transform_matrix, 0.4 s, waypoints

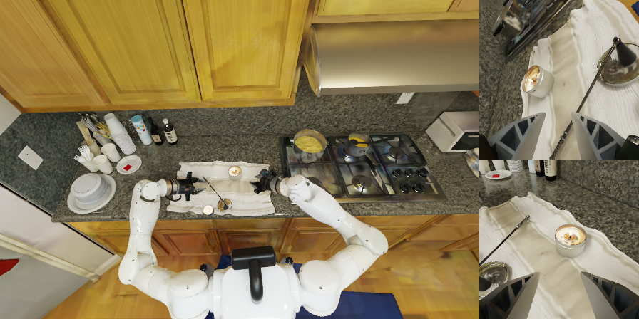R 523 -51 163, 59 57 -57, 70 -72 0, 40. L 527 209 130, 37 -74 -56, -74 13 -67, 26. Camera -109 32 1116, 63 -2 -78, -6 -100 -2
right matrix: 0.407 0.697 0.591 0.523 0.399 -0.717 0.571 -0.051 0.822 0.003 -0.570 0.163; gripper: 0.040
left matrix: -0.569 -0.735 0.369 0.527 -0.654 0.132 -0.745 0.209 0.499 -0.665 -0.556 0.130; gripper: 0.026

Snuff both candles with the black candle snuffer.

right matrix: 0.573 0.752 0.327 0.521 0.401 -0.605 0.688 -0.035 0.715 -0.263 -0.648 0.162
left matrix: -0.832 -0.521 0.193 0.509 -0.508 0.574 -0.642 0.195 0.223 -0.632 -0.742 0.105; gripper: 0.024
